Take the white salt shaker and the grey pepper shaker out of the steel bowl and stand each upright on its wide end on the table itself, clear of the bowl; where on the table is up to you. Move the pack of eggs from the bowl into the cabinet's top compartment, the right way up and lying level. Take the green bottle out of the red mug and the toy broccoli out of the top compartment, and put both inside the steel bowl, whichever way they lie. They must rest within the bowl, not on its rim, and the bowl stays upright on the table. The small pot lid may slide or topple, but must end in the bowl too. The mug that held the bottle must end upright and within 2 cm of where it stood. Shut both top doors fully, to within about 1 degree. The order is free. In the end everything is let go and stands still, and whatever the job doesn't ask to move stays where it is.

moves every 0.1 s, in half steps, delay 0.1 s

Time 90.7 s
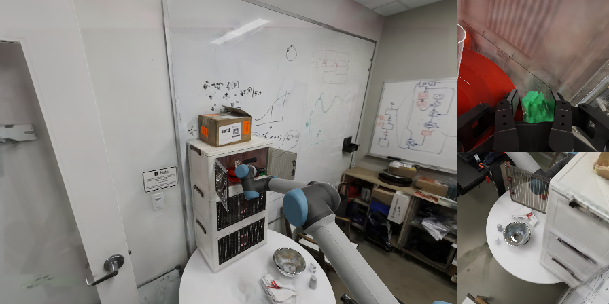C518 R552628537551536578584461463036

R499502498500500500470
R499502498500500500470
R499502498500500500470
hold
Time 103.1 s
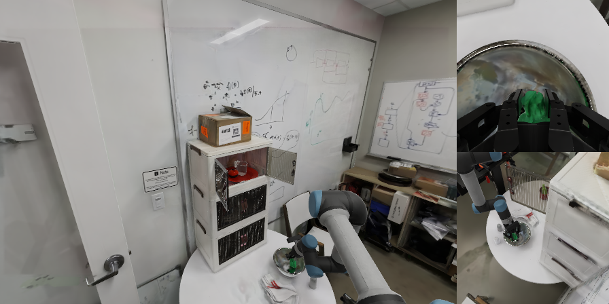C518 R597760482486588545595500530029

R500498500500500500523
R500498500500500500523
R500498500500500500523
R500498500500500500520
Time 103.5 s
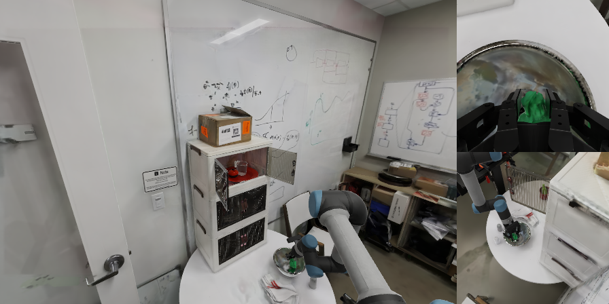C518 R597760482486588545595500530039

R500498500500500500505
hold
hold
hold
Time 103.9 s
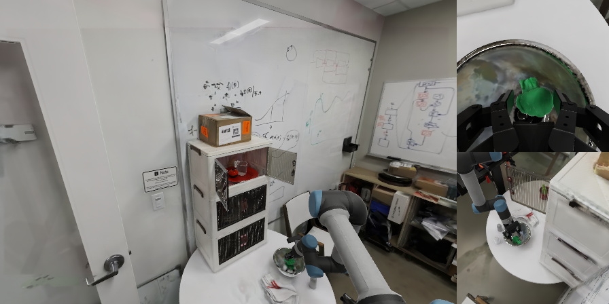C518 R597760482486588545595500530052

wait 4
R500470500
R500440500
R500412500
R500394500
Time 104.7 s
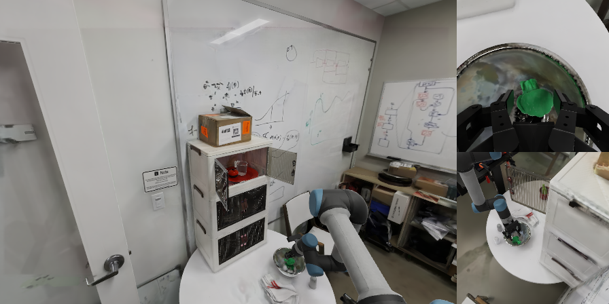C518 R597756482486588545595500530052

R500414500
R500440500
R500466500
R500484500
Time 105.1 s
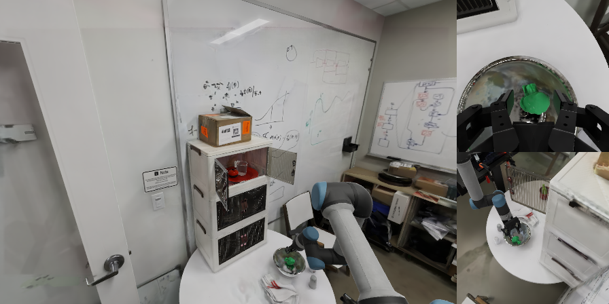C518 R597746483486588545595500530052

R500494500
hold
R500506500
R500508500
